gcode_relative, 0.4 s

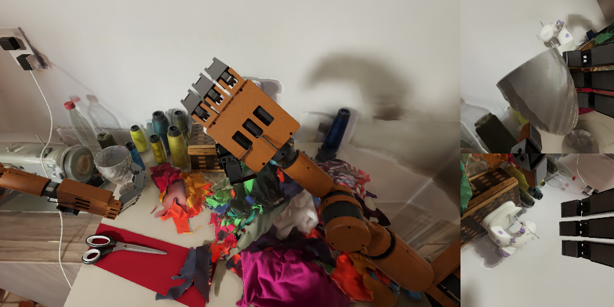R 504 28 361, 75 6 -66, -66 1 -75, 58, tips -133 -50 134, -159 -116 132, -135 -143 130, -112 -169 117. L 570 391 107, 100 7 6, 5 -97 26, 47, tips -129 47 139, -160 128 117, -130 152 118, -94 164 106. Base. Camera 83 0 679, 71 0 -70, 0 -100 -1

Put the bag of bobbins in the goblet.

T1 G91 G1 X0.0 Y0.0 Z0.0 A0.0 B0.0 C0.0 S57.4
T2 G91 G1 X-2.0 Y-0.5 Z-15.5 A-0.6 B-0.8 C-0.1 S44.6
